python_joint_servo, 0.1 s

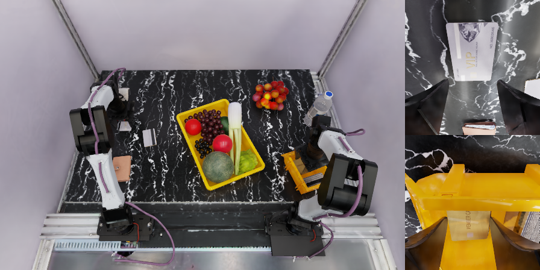R joints -16 85 47 -45 12 55, 229 -377 41, 7 -24 -97, -95 -31 0, 55. L joints 9 128 101 -53 2 10, 430 381 27, 17 0 -99, -1 -100 0, 65. Camera -172 14 963, 50 1 -86, 0 -100 -1
right.servo_j([-0.273, 1.480, 0.825, -0.788, 0.209, 0.965])
right.gripper.move(0.055)
left.servo_j([0.159, 2.242, 1.767, -0.931, 0.030, 0.168])
left.gripper.move(0.065)

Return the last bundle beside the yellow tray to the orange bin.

right.servo_j([-0.270, 1.510, 0.819, -0.767, 0.212, 0.966])
right.gripper.move(0.045)
left.gripper.move(0.066)
